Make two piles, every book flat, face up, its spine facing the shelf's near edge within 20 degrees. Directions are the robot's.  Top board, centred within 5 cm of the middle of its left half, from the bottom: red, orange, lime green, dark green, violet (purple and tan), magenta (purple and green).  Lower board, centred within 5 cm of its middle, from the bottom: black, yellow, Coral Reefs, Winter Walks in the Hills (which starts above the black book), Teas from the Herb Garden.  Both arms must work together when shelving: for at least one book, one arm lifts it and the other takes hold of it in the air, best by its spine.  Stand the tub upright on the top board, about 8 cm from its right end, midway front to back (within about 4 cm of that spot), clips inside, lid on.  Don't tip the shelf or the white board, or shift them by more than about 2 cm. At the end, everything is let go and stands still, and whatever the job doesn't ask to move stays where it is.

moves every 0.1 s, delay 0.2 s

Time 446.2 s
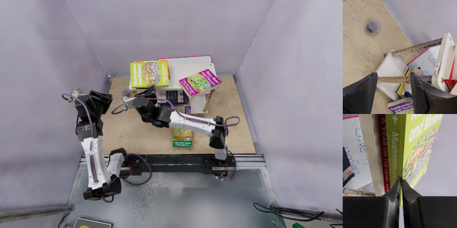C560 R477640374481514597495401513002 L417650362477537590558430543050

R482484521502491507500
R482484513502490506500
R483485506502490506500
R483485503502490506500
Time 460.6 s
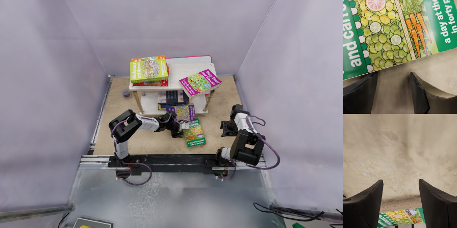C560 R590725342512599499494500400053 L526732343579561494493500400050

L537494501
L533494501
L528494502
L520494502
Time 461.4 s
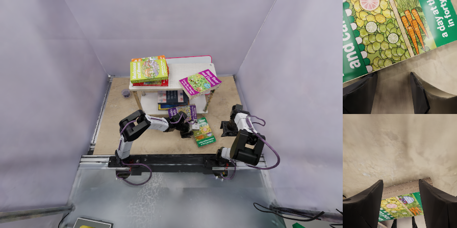C560 R590725342512599499494500400053 L539732343579562496494500400050

L518494500
L518494499
L516494499
L513494499
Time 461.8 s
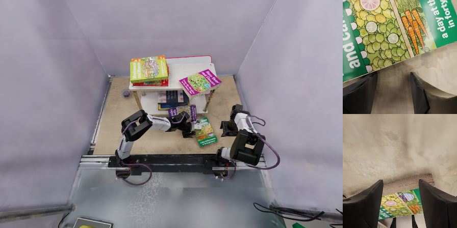C560 R590725342512599499494500400053 L542732343578562496494500400050

L510494500
L509494500
L509494499
L508494500
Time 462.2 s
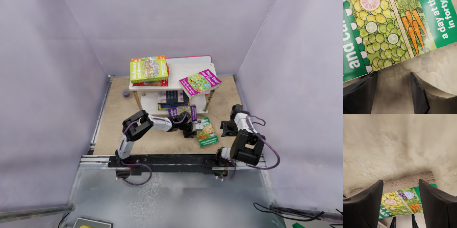C560 R590725342512599499494499400053 L543732343578562496495500400050

L506495500
L504495500
L503495501
L503495501
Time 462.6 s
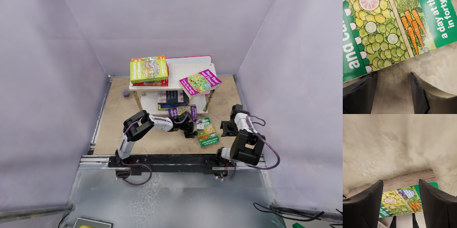C560 R590725342512599499494499400053 L545732343578563496495500400050

L503495501
L502495501
L502496501
L502496501
L501496502
L501496502
L501497501
L501497501
L501497501
L501497501
L501497501
L501497501
L501497501
L501497501
L501497501
L501497501
L501497501
L501497501
R502497509500493499500 L495487501
R503494519500486498500 L489476501
R500496526500480498500 L487469500505503500500
R497500529500477498500 L486468497510506501500
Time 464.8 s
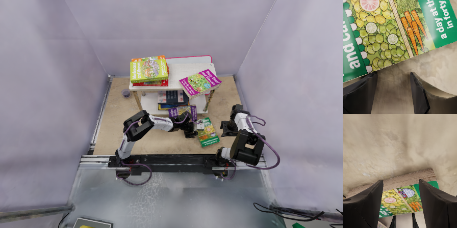C560 R591724343512599499497499400053 L545730343579562496495500400050

R492505528500475499500 L483486494514509506491
R491506528501476498500 L479509492516510510491
R494504523502482498500 L479524492512507513493
R497502517503488499500 L479530490514508514492
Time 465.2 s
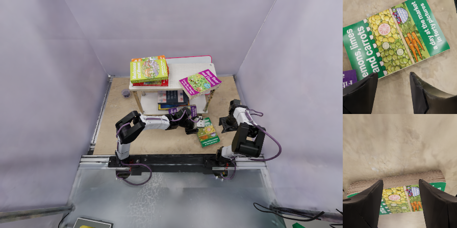C560 R589724350513599500518497402053 L547715344584554499489516402042

R500501510502494499500 L477531489516509514492
R501501508502496499500 L475531490520510514487
R500501507502498499500 L476529490522511514492
R500502507 L478527492523512513487
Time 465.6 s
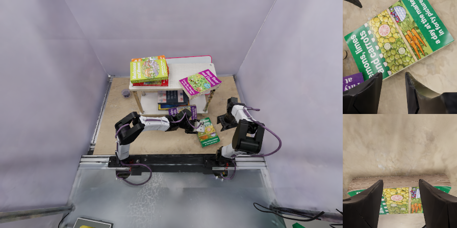C560 R588725352514599502527498404053 L546717343582557501479531407033

R500501506 L481525494524512512492
R499501505 L481525495525512512487
R499500503 L481524496525512512492
L482523496525512511489
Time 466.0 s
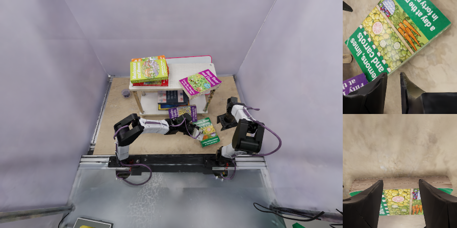C560 R589725354514599503528499404053 L545719341580560504466549420019

L482521497525512511494
L483521497526512511488
L483521496526512511493
L484522496526512511500
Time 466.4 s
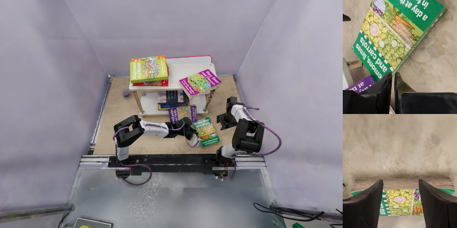C560 R588725354515599504528500404053 L544720340578562508457563436004

L485523497526512511500
L487524499523510511500
L488525500521509510500
L488529499519508511500
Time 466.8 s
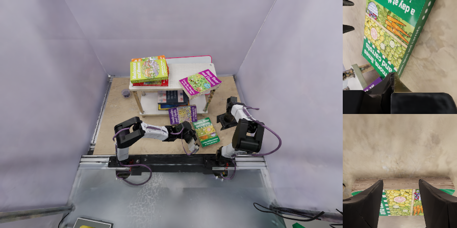C560 R588725354515599504528500404053 L544721339578561512448575459000

L485533499513505512500
L484536497508503512500
L482538497503500512500
L481538497501499512500
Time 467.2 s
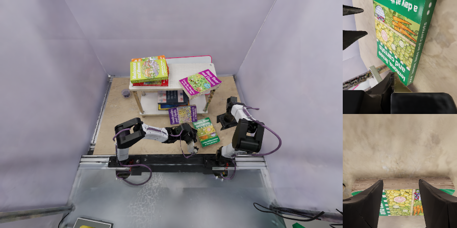C560 R588725354515599504528500404053 L546718340580558517446581478000

L480540496499499513500
L480540495499499513500
L482537495498499512500
L486526496499499509500
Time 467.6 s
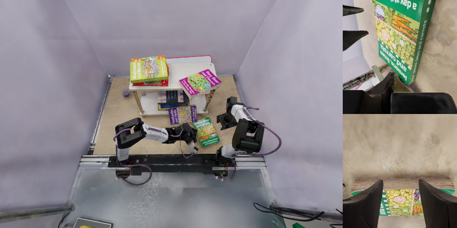C560 R588725354515599504528500404053 L546720340579558518445581481000

L492512498499499505500
L497502500
hold
hold
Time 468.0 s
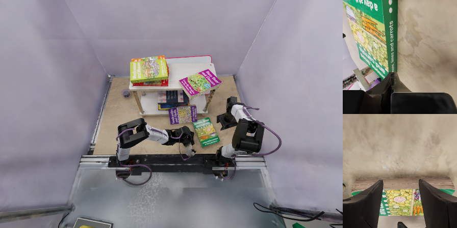C560 R588725354515599504528500404053 L541728339573565518438576479000

L501497500
L501497501
L502496500
L502496500
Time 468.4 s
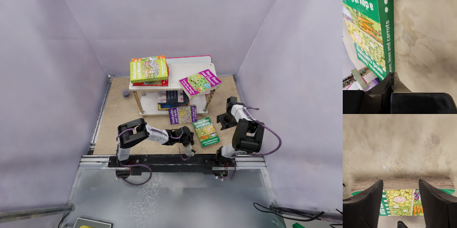C560 R588725354514599504528499404053 L541728339573566518437575479000

L502496501
L502496501
L502496500
L502496500
L501497500
L502497501
L501497500
L501497500
L502497500
R500507500 L503505500
R499514499 L504513501
R499514500 L504513501
R498518498 L505520501
R499519499 L504523500
R499520499 L504523500
R499518499 L503519500
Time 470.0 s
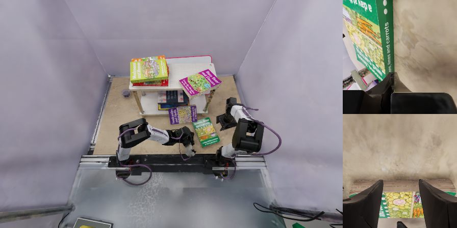C560 R588728354515599504529500404053 L542731339573566518438575479000

R499516500 L503513500
R499515500 L502509500
R499516499 L502508500
R499517498 L501509499
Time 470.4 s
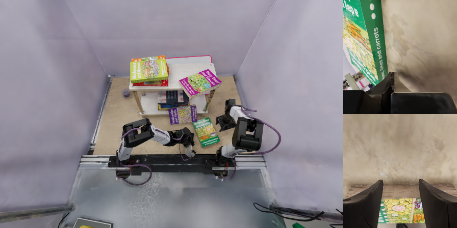C560 R588730354515599504529500404053 L542733339573566518438575479000

R499516498 L501510499
R499513499 L500509499
R499510499 L500506499
R499508499 L499504499
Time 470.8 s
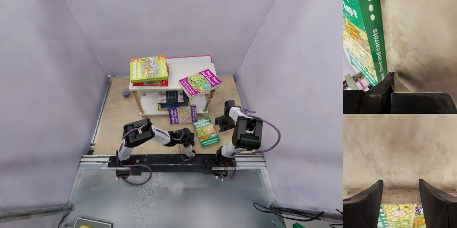C560 R588733354515599504529500404053 L543735340574565518438576480000

R499508498 L498504498
R499508497 L498504498
R499508496 L498504498
R499507497 L498504498
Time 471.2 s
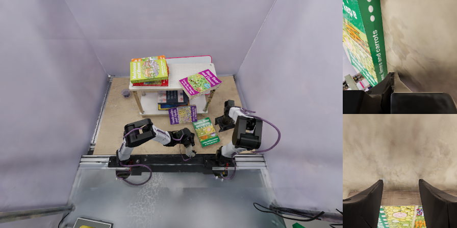C560 R588734354515599505529500404053 L543735340574564518439576480000

R500504499 L498504498
R500502500 L498504499
R500502500 L498504499
R500502500 L498504499
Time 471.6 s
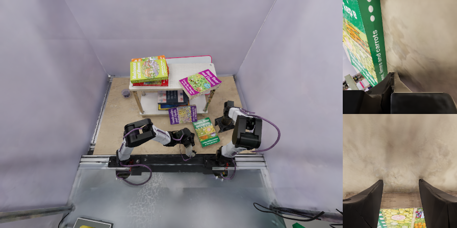C560 R588735354515599504529499404053 L543735340574564518439576480000

R500502500 L498504499
R500502500 L498504499
R500502500 L498503499
R500502500 L498503499
R500502500 L498503499
R500502500 L498503499
R500502500 L498503499
R500502500 L498503499
R500502500 L498503499
R500502500 L498503499
R500502500 L498503499
R500502500 L498503499
R500502500 L498503499
R497498499 L501499499
R494493498 L503495500
R487493496 L510495502
R480494494 L516495504
R484494494 L515496504
R491494494 L510498504
R487494487496501507500 L504497503
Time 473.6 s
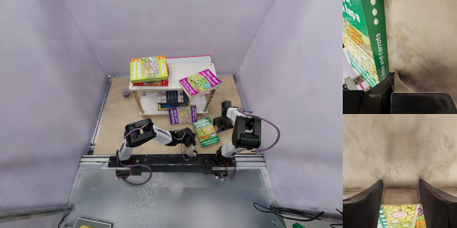C560 R584735353515599504530499405053 L546735340573566518438575479000

R477495478493499513500 L503495502
R469494472490499517500 L503495502
R464494468488499520500 L503495502
R466494470489498519500 L503495502
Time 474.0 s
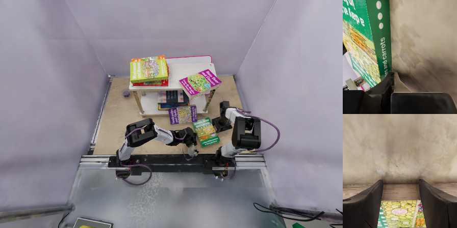C560 R582735352513599503529499404053 L547735340573566518438575479000

R468494464489498519500 L505495496
R470494459489498519500 L506495491
R472494454489497519500 L508495486
R472494453489496519500 L509495483
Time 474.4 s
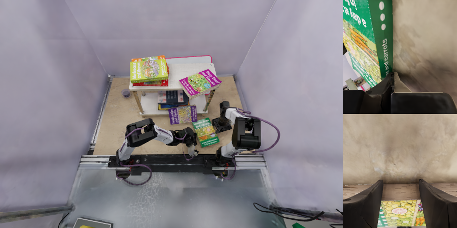C560 R582735351513599503527499404053 L547735340573566519438575479000

R472494455489495518500 L510495482
R473494457488494517500 L511496482498503498500
R473495458488493517500 L511498482498504498500
R473495458488493517500 L512499482497504497500
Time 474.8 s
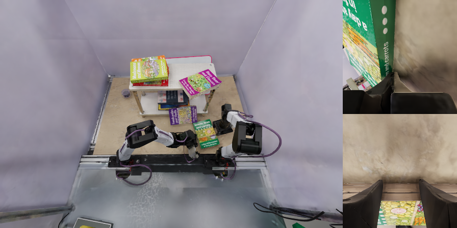C560 R582734347512599504524501403053 L547735338571566522437575479000

R474495458488493517500 L513500480497505497500
R474495459488492517500 L513501480497505497500
R473495462488492517500 L513501482497505497500
R472495464488492516500 L513501483497506497500
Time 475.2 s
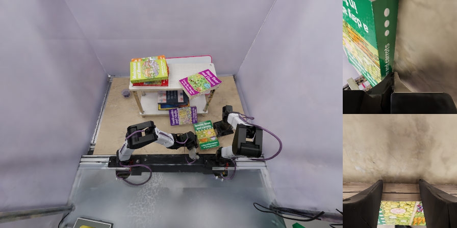C560 R583734345511599504524501403053 L547735337571567523437575479000

R472495466488492516500 L512501484496506497500
R472495466488492516500 L512501484496506497500
R472495467488492516500 L512501484496506497500
R472495467488492516500 L512500484496506497500
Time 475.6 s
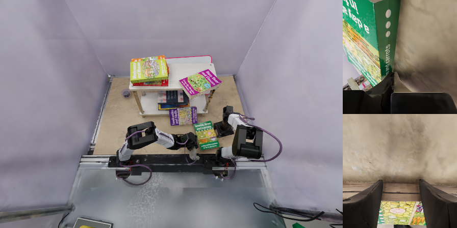C560 R583734344511599503524501403053 L547735336571566524437575479000

R472495467488493516500 L512501484496506497500
R472495466488493516500 L512501484497506497500
R472494467488493516500 L512496484497506497500
R472493467488492516500 L512492484496506497500
R476493465488492516500 L517492483496507497500
R481493464488493516500 L521492481496507497500
R486493462488493516500 L526492479496507497500
R489493463489493516500 L530492479497507496500
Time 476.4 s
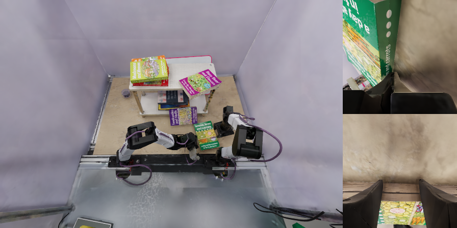C560 R583734343510599502524500403053 L547735336570567524437574478000

R486494468491492514500 L528492482497507495500
R486494471492492514500 L527492484498506495500
R485494473493492514500 L526491486498506495500
R486495473492493514500 L528491486498506494500
